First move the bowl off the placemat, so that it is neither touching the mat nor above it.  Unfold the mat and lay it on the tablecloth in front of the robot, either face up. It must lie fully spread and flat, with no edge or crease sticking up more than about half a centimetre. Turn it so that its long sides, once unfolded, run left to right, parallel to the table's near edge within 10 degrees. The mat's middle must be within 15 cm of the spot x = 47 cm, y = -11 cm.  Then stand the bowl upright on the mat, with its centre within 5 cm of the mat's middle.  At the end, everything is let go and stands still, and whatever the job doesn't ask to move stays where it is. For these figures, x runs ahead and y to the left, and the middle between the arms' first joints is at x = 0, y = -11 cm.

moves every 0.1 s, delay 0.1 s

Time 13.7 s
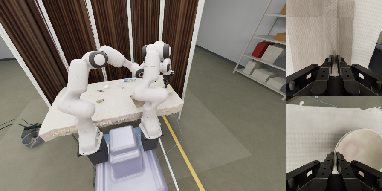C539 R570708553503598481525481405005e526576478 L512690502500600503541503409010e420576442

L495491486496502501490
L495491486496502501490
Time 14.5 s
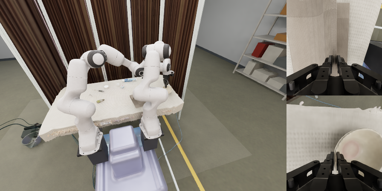C539 R570708553503598481525481405005e526576478 L511687499499600500539500408010e419575440

L500503499
L501502500
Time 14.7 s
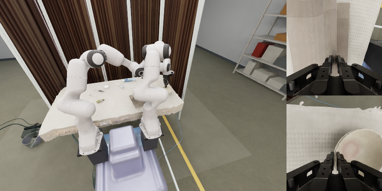C539 R570708553503598481525481405005e526576478 L510687498499600500539500408010e419574440

L502501502
L502501502
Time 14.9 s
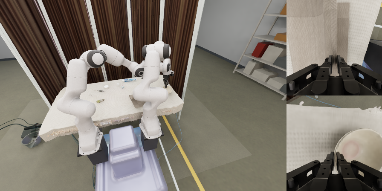C539 R570708553503598481525481405005e526576478 L510687498499600499538500408010e419574440

L502501502
L503500502
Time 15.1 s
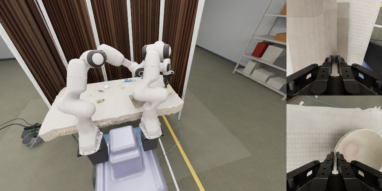C539 R570708553503598481525481405005e526576478 L510687498499600500538500408010e419574440

L502500502
L502500502
L502501502
L497487514
L492474525
L482459538500497499490
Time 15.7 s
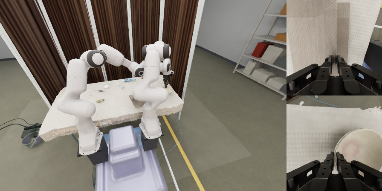C539 R570708553503598481525481405005e526576478 L510686499499600500539500408010e419574440

L473448546500494500490
L461449549500486501490
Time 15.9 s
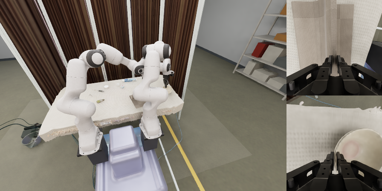C539 R570708553503598481525481405005e526576478 L508681505500600500541500409010e417573440

L453454549500480501490
L446468545500473501490
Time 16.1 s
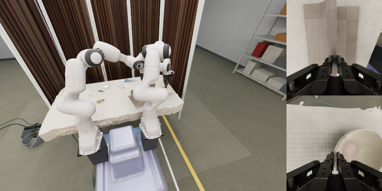C539 R570708553503598481525481405005e526576478 L504675511501600500545500411010e415572439

L443480540499467502490
L442496529499463502490
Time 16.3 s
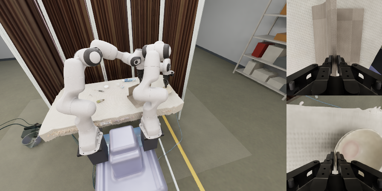C539 R570708553503598481525481405005e526576478 L494668521501600501558500419010e412571438

L443506519499462502490
L445517506499462501490
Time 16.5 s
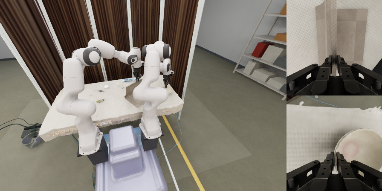C539 R570708553503598481525481405005e526576478 L485667527500600500572500431010e410570438

L445525496499461501490
L444531485500461501490
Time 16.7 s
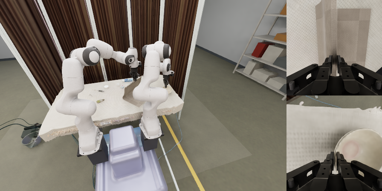C539 R570708553503598481525481405005e526576478 L477670530500600500584499446010e408569438

L443534477500461501490
L440536472500461501490
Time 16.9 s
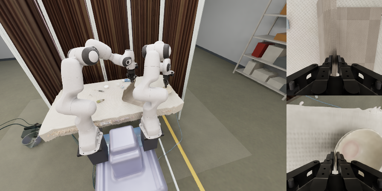C539 R570708553503598481525481405005e526576478 L469675530501600499593499463010e406568437

L438537470500462502490
L434537470501465502490
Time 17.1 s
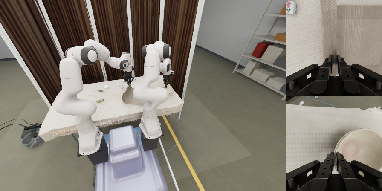C539 R570708553503598481525481405005e526576478 L461681527501600499598499482010e405567435

L432537471501468501490
L432536471501473501490
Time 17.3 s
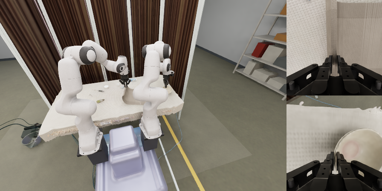C539 R570708553503598481525481405005e526576478 L451688525500600499600500499010e403565433

L431536471500477501490
L435534473500483501490
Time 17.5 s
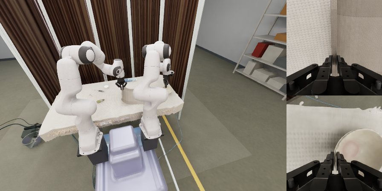C539 R570708553503598481525481405005e526576478 L440694522500600499599500512010e401564432

L439532475500488500490
L447529478501492500490
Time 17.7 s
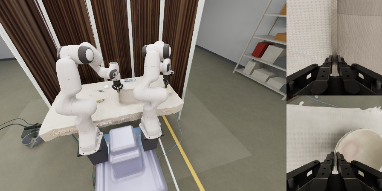C539 R570708553503598481525481405005e526576478 L430700519500600499598500521010e399564432

L452528480501496500490
L459526483
